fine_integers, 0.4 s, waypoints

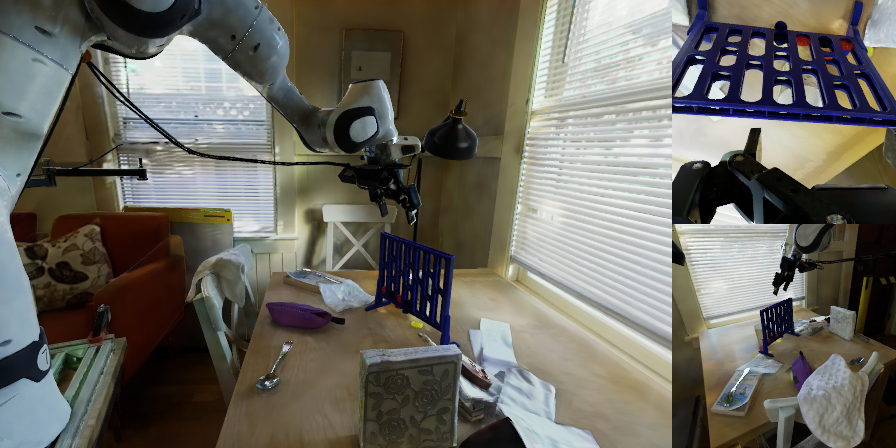R 744 182 308, 38 11 -92, -25 97 1, 88. Camera 271 -519 484, 38 90 -22, 92 -39 1
74352,18166,30783,-3404,27218,861,8805

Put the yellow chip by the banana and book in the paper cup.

75215,18521,31234,-3412,27043,758,8820
